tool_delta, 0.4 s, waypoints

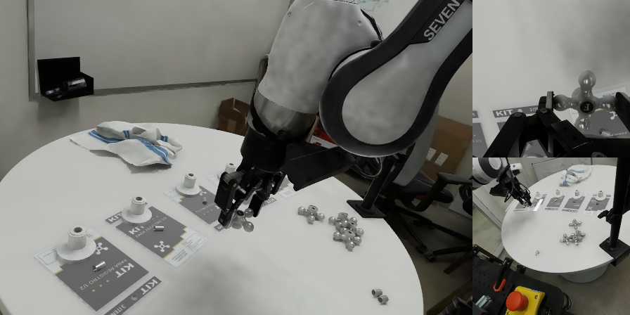R 83 302 443, -5 100 7, -72 1 -70, 66. Camera 403, 11 41 91, 97 -25 0

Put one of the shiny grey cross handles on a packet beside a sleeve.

R474653529500508527461
